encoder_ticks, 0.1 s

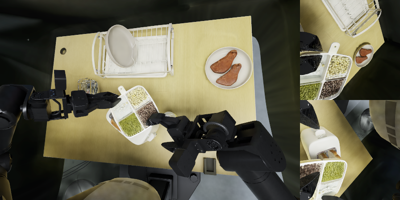R joints 5 -50 3 -138 -6 -3 82, 243 -76 285, -14 78 -61, 74 49 46, 92. L joints -36 58 -26 -124 106 68 11, 373 68 285, 20 -73 -65, -73 -56 40, 6. Camera 300 -199 852, 12 24 -97, 3 -97 -23
2107,1480,2085,478,1976,2016,2976,92,1638,2706,1748,639,3255,2822,2177,6

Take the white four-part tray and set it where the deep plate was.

2107,1480,2085,478,1976,2016,2976,92,1614,2702,1709,620,3272,2822,2190,0
